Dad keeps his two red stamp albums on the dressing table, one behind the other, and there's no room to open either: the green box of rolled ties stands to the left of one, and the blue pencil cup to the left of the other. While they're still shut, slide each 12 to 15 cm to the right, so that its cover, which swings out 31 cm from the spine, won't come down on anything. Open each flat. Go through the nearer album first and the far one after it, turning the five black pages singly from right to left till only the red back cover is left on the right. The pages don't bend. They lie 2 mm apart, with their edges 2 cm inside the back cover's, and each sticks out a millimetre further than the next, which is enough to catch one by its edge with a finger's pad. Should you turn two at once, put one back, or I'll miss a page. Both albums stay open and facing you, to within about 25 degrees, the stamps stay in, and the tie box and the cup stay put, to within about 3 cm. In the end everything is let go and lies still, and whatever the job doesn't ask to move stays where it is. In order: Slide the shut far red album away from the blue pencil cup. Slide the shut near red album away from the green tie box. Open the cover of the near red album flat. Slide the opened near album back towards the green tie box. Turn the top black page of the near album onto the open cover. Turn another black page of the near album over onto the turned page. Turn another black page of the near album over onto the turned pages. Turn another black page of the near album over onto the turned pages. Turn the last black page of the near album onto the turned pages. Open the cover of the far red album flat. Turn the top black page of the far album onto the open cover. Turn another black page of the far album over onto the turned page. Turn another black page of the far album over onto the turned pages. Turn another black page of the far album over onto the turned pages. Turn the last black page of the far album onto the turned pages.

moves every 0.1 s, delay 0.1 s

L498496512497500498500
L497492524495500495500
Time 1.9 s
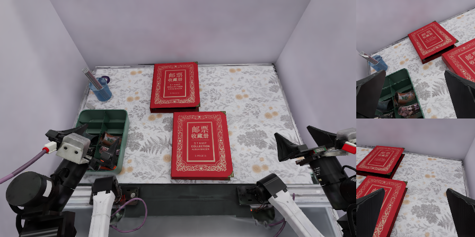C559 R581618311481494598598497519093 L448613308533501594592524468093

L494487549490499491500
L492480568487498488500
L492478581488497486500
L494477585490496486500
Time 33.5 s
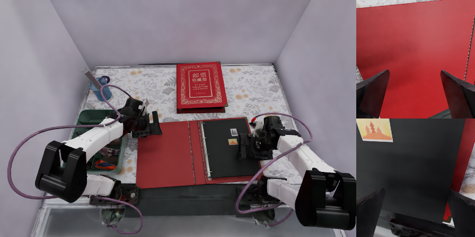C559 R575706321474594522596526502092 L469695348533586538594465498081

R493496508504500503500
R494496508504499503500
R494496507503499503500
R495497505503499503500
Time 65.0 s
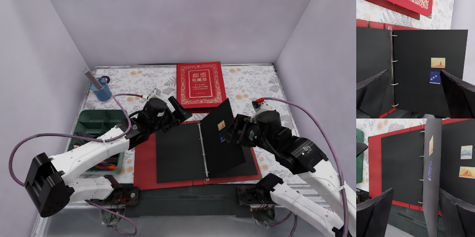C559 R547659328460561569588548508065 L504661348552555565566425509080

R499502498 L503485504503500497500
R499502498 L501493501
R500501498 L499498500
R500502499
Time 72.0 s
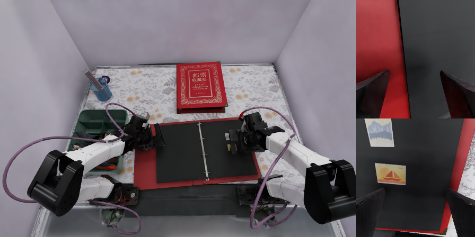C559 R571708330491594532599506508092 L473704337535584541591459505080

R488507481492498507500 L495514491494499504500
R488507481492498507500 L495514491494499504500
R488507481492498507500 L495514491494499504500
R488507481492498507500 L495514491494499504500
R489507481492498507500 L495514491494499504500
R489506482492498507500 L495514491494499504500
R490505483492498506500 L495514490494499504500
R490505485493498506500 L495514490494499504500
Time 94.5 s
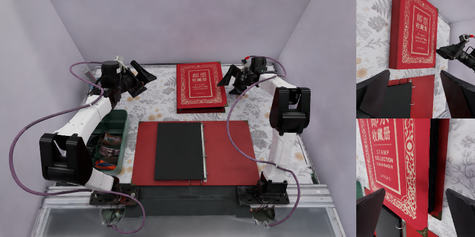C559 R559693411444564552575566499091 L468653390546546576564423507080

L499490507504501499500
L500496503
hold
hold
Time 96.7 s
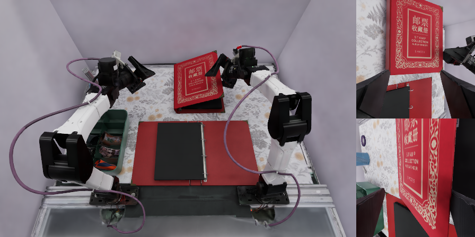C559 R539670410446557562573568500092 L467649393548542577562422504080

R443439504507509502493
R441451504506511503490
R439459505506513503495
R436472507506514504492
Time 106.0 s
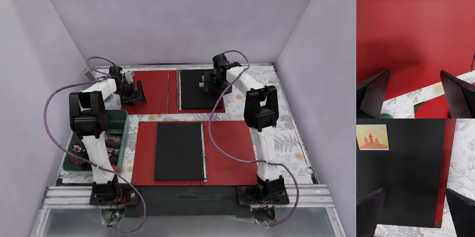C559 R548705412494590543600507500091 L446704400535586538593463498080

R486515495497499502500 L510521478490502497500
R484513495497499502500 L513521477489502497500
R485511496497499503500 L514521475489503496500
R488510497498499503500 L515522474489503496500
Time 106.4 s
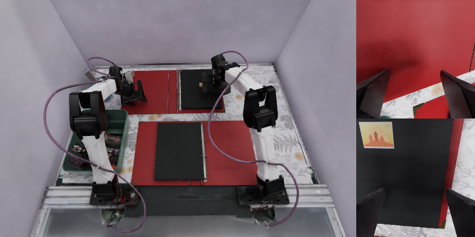C559 R546705412493590542600508501091 L447704401537584539592461497080

R489510497497499503500 L516522474488503496500
R489510497497499503500 L514522473488503497500
R490510497497499503500 L513522473487502498500
R490511496498499503500 L511523473487502498500
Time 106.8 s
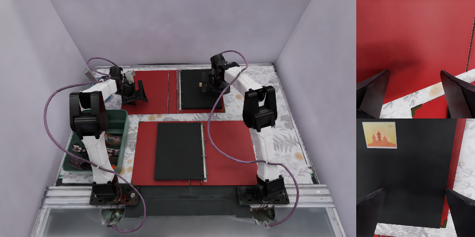C559 R545704412492590542600508501091 L448704401539583539591459495080

R490512497498499503500 L510523473487502498500
R490512497498499503500 L510523473487502498500
R490512497498499503500 L509523473487502499500
R490512497498499503500 L509522473487502499500
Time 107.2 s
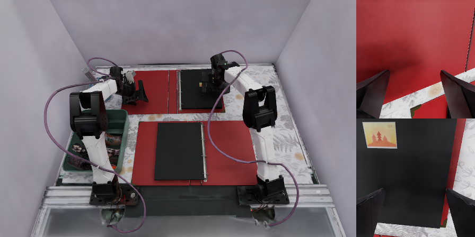C559 R545704412492590542600508501091 L449704401540583539591459495080

R490511497498499503500 L509522473487502499500
R491508497498499503500 L509522473487502499500
R491507497 L509522473487502499500
R492507497 L508522473487502499500
R492506497 L508522473487502499500
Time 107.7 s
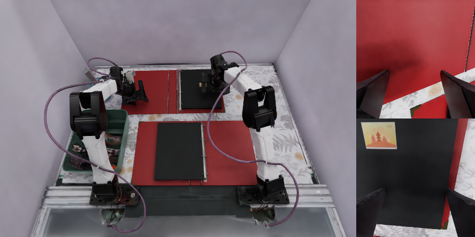C559 R545706412492591542600508500092 L449704401540583539591459495080

R492505497 L509522473487501499500
R492505497 L509522473487502499500
R492500495497499501500 L508522473487501499500
R492495492496499501500 L508523473487502499500
R491489494496499501500 L508523473487502499500
R489483495497499501500 L508522473487502499500
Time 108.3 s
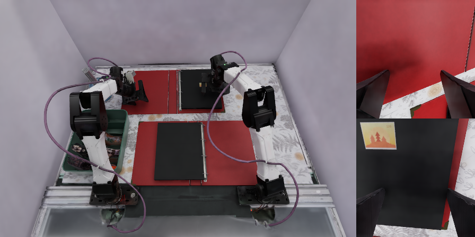C559 R545706412492591541600508500092 L449704401540583539591459495080

R487474498500499503500 L509522473487502499500
R485466501503499505500 L508522473487502499500
R481452505509500511500 L508522473487502499500
R478438508514501516500 L508523473487502499500
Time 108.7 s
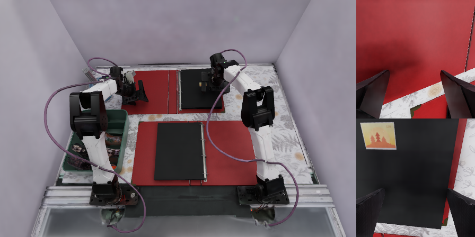C559 R545704412493592539600508500092 L449704401540583539591459495080

R476423509520503523500 L507522474487501499500
R473408510524504530500 L505522474487501500500
R472400510527506535500 L503522475487500501500
R472400510528507537500 L500523476487500502500
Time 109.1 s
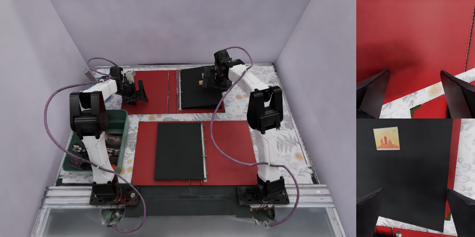C559 R544693412485585550598520496093 L449704401540583539591459495080

R468409509528510531500 L496522477488499503500
R467416508527512525500 L493522478488498504500
R464429508524513511481 L493512480488498503500
R464438507522514501481 L493501482488498501500
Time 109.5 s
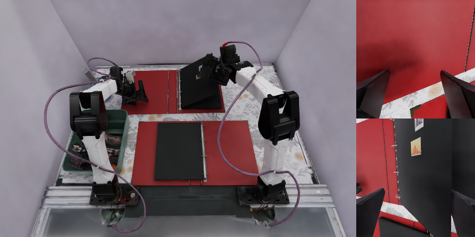C559 R532673413466565568587548497090 L449704401540583539591459495080

R471448509519512496478 L496484484488498497500
R480454510516510495490 L498467489490498494500
R499460513513509496493 L510451494496496490500
R513472515509510496500 L518442495501494487500
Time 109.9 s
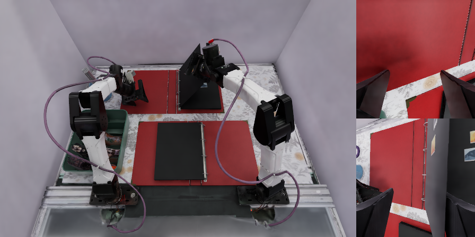C559 R514664410465556575586551503066 L450700399542584534590456498080

R523481516507510495500 L532433491508489483500
R526483516506510495500 L544421489515485481500
R525484515506510495500 L555415490520483479500
R525484515506510495500 L560412498524482478500
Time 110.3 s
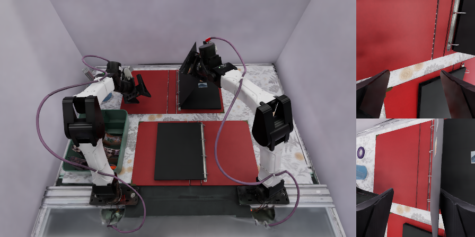C559 R512661410465554577586550504065 L458686394549576542583444505080

R523486513505509496500 L555418505524481478500
R520490510504507496500 L546427507522479480500
R514494505502504497500 L531442511518480484500
R506496501501502497500 L520451512515482488500
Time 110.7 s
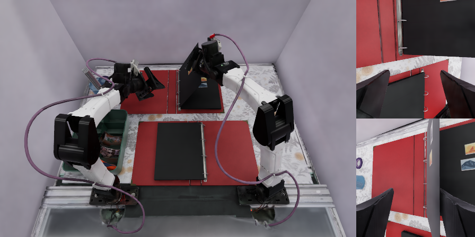C559 R517659414472552581587549499065 L477666391556556561570428502080

R501496498 L505465513511486492500
R498496497 L496476512507489496500
R498498497 L492483509505492498500
R497499497 L492486506505494500500
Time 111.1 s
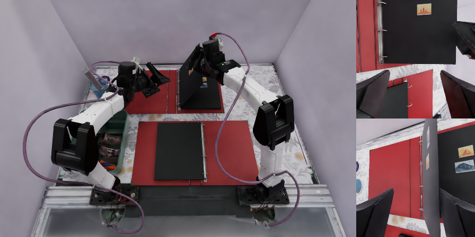C559 R519658415475552582589546498065 L482659392555546570563422502080

R498498498 L493487505505495500500
R498498498 L493488505504495501500
R499497498 L494489504504496501500
R499497499 L495491502503497500500
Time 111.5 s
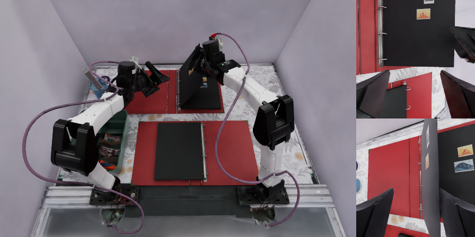C559 R519659415475552582589546497065 L482658393553545572563422503080

R499498499 L497494502
R499497499 L499498501
R499497499
R499497499 L501503499
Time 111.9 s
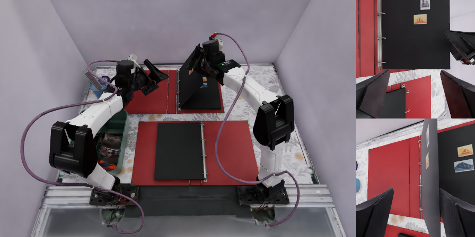C559 R519659415475552582589546497065 L481655394551543575562422502080

R499498499 L500503500
R499498499 L500503500
R499498499 L500503500
L501503499
L501503499
L501503500
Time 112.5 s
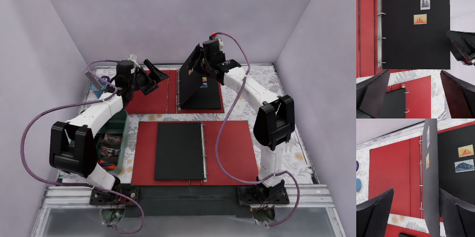C559 R519658415475552582589546498065 L481655394551543575562422502080

L500502500
L500502500
L500502500
L500502500
L500502500
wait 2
R493498501501500503500 L497502501499501501500
R487495502501501506500 L494502502499502501500
R471488505502502511491 L495502501
R457482508503503516491 L496501501
R445480513504503519491 L499502500
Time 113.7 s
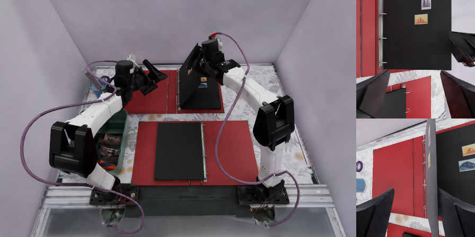C559 R516655414473550582586551498060 L480655394551543575562422502080

R440491517502503518500
R441509518499504515500
R444519518497505513500
R451523514496505510500
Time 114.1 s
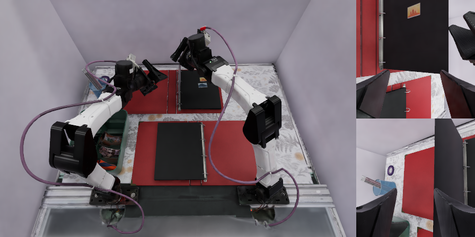C559 R497646417463539584576565502055 L480656394551543574562422503080

R457522511497505508500
R475520509497505504500 L500497502
R490520508496505501500 L500494502
R501521508496505499500 L500493502
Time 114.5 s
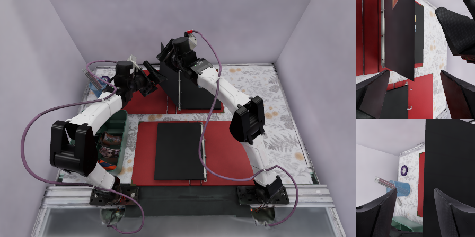C559 R482647417460536584569572502055 L480657393552545573563423503080

R503521508497504498500 L500494502
R503523509497504498500 L491505501499503501500
R503523508497504498500 L482514501496506504500
R515519507497503498500 L469532501490511509500
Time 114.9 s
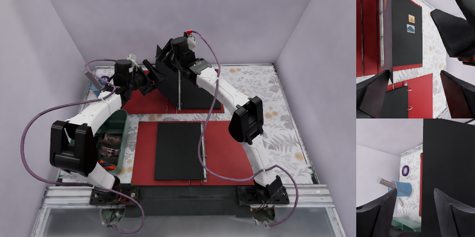C559 R482647418460536584569573501055 L478656394553544572564423501080

R527512505498502498500 L462546500486515513500
R552506502497500496500 L465558495482519516500
R573493499497499496500 L469565489480521518500
R579489495496494491510 L475569485478521518500
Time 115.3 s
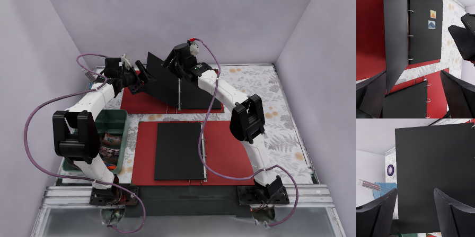C559 R491661419466547582573568491055 L465667399553558562573431503080

R576495490494490486510 L477570483478521519500
R565518484488485479515 L479566482480517517500
R558549476480482474509 L479562481483514515500
R558567472475482471514 L473548481487509515500
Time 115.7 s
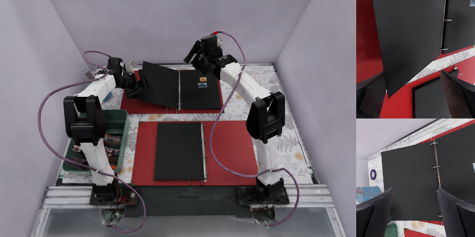C559 R517660421472555579580558488068 L458687399550576541583445500080

R558570473474481470509 L467536486491506515500
R562572476474482470513 L466525497495503515500
R565571477474483470508 L468520507497501514500
R556565477477484474510 L479520505497501511500
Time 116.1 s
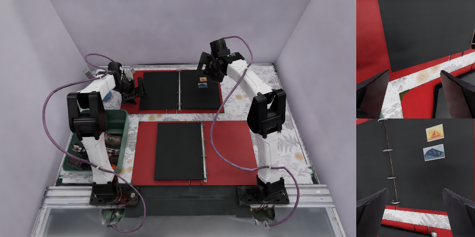C559 R535679416482578560594531488084 L450697398543584533590456498080

R546558478480486478506 L489522498495500507500
R527551483487489484505 L495521491494500505500
R512546488492491490500 L497518491495500503500
R502537492496494494500 L498517491496500502500
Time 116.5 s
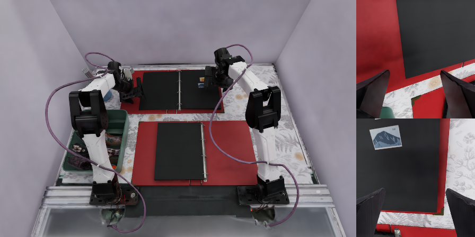C559 R547697412493590543599511494091 L446700401538587533592461497080

R498533494497496496500 L499518490496500502500
R497528497498497498500 L499519489496499502500
R496525497499497498500 L499522487495499502500
R496522496499497499500 L499523485495499502500
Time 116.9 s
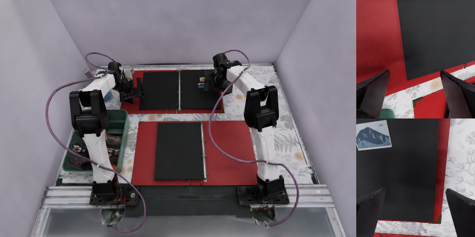C559 R548704411495591541600508495091 L446702401538586533592461497080

R496521495498497499500 L499522485495499502500
R495519495498497499500 L499523484496499502500
R495518494498497499500 L499522483496499502500
R492515493498497499500 L501519484496500501500
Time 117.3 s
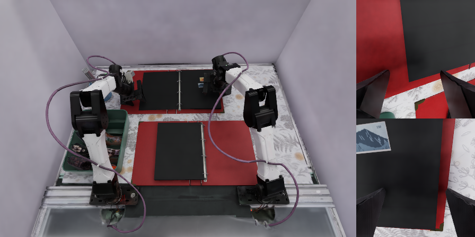C559 R548707412494590542600508496091 L446704400537587533592462497080

R489514492497497499500 L503519484495500500500
R486512490496497500500 L506519483494500499500
R483510490496497501500 L509519482494501498500
R484508491496497501500 L511520481493501497500
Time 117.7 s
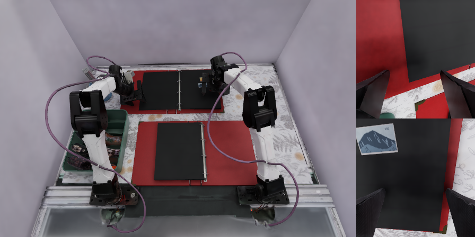C559 R545707413493590544600509497091 L446704400537586534592461496080

R485507491496497501500 L513520480493502497500
R486505491496497502500 L513520479492502496500
R484504491497497503500 L514520478492502496500
R484504491497497503500 L514520477492502496500
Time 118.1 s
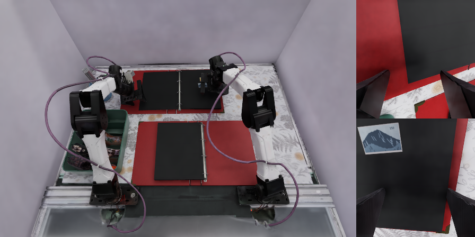C559 R544707413493590543600508497091 L447704401539585535592460495080

R485504491497497503500 L513520477491501497500
R485504491497497502500 L512521477491501497500
R485504491497497502500 L511521476490501498500
R486504492497497502500 L512521476490501498500
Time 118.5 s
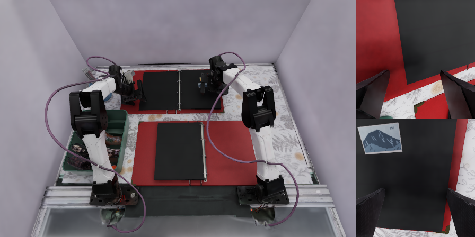C559 R544707413494590543600508497092 L447704401540584536591459494080

R485504491497497502500 L511521476490501498500
R486504492497497502500 L511521476490501498500
R486504492497497502500 L511521476490501498500
R487504492497497502500 L511521476490501498500
R487504492497497503500 L511521476490501498500
R487504492497497503500 L511521476490501498500
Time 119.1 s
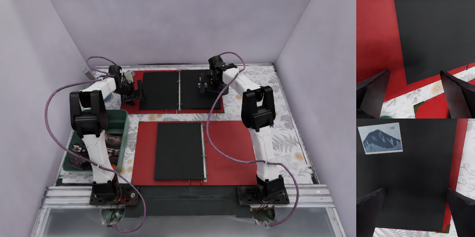C559 R544707413494590543600508497092 L447704401540584536591459494080

R489499491496497502500 L511521476490501498500
R490494489494497502500 L511521476490501498500
R489486493495497502500 L511521476490501498500
R488480497497497503500 L511521476490501498500
R486468503503498507500 L511520476490501498500
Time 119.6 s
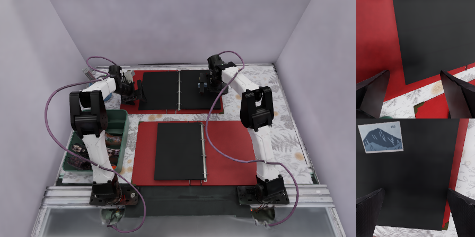C559 R544705412495591540600507498093 L447704401540584536591459494080

R483459507508499511500 L511521476490501498500
R481445511515501519500 L511520476490501498500
R478426513521502527500 L511520476490501498500
R476408514527505535500 L509520477489501498500
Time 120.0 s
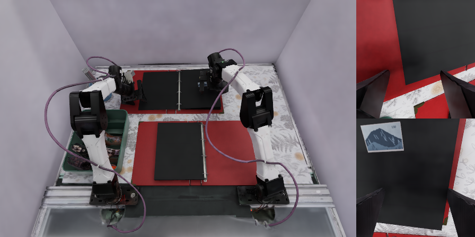C559 R543702412494591542600508497093 L447704401540584537591459494080

R475396515530507540500 L508521477489500499500
R472398515532510538500 L505520478490500500500
R471406514532513534500 L502520479490499501500
R463421512529513521482 L498520480490499502500
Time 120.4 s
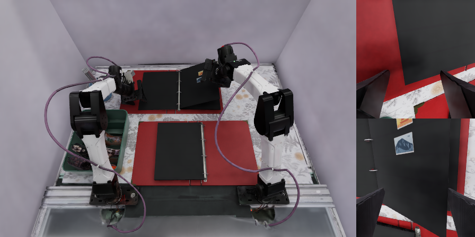C559 R538680412476575562593536493093 L447704401540584537591459494080

R459432511526513509482 L495520481490498503500
R460444511522510502477 L495507483490498501500
R469453511518507500489 L496494486490497499500
R493458517515508500492 L501474488491497495500
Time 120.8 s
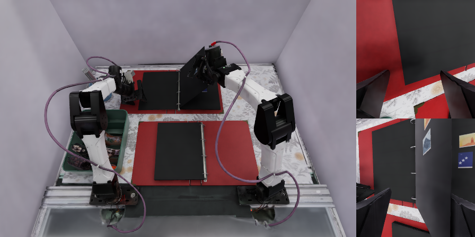C559 R518668410470560574588547498069 L447704400540584536591459494080

R510469519511508500500 L508455493494497490500
R522481520508509499500 L524437495502492485500
R524486519507508499500 L539426492509488480500
R523486518506508499500 L554415488516482477500
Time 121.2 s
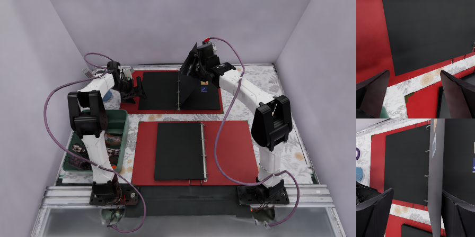C559 R512662410469556577588547501066 L450696399545583533588453499080

R523486518506508500500 L566404491523480474500
R520487516506507500500 L571401498527479474500
R514488512505505500500 L568406503528478473500
R506490506504502500500 L550425507523479477500
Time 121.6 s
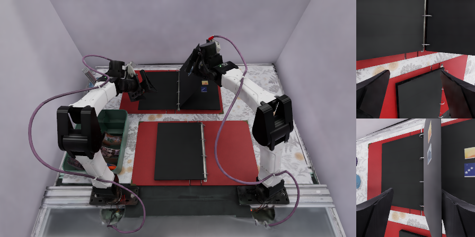C559 R517661413474554580588547497066 L468674392553566553577436502080

R499493501 L533441510518480481500
R497494499 L514459513512484487500
R497495498 L503472512508488491500
R498496498 L496481508506491495500
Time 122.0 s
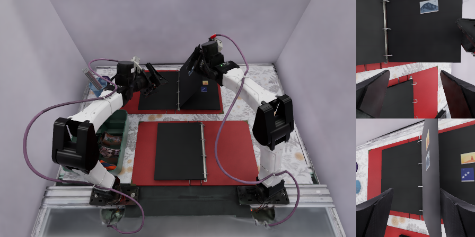C559 R519660415476552582588547496066 L481660392555548568566425500080

R498497498 L496485504505493497500
R499497498 L497487502504495498500
R499497498 L497487501504495498500
R500497499 L498487500504497498500
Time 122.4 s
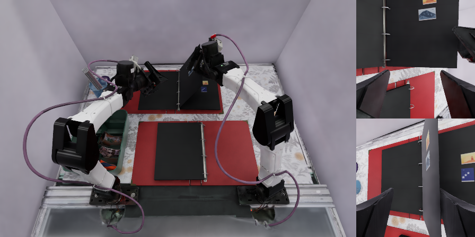C559 R519660415476552582588547496066 L480659394553546571564423502080

R500497499 L499489500503498499500
R500497499 L501493500
R499497498
R499497498 L501502500
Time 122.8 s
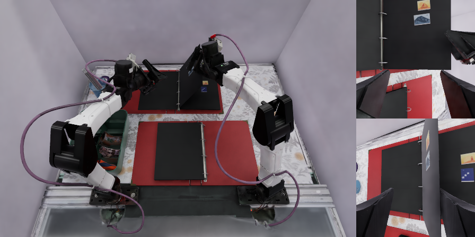C559 R519660415476552582588547497066 L480656394552543574563422501080

R499498499
R500498499
R500498499
R500498499
R500498499
hold
